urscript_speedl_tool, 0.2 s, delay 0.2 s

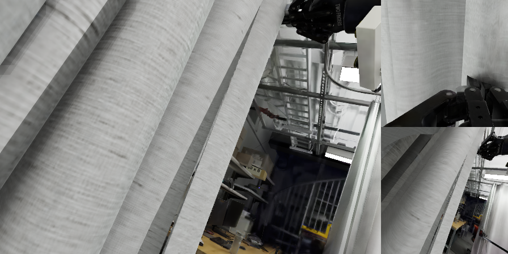R 28 -344 397, -81 2 59, -59 -2 -81, 6. Camera 470, -9 -20 97, 91 -41 0

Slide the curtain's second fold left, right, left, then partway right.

speedl(in_tool([-0.025, -0.123, 0.019, 0.00, -0.01, -0.14]), a=5)
rq_move(255)
